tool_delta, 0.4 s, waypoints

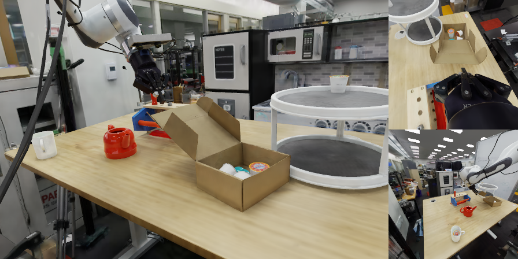R -112 141 778, 40 78 -48, -78 1 -63, 0. Camera 326, -2 30 95, 100 8 0

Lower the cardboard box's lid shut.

R486488508501503496501
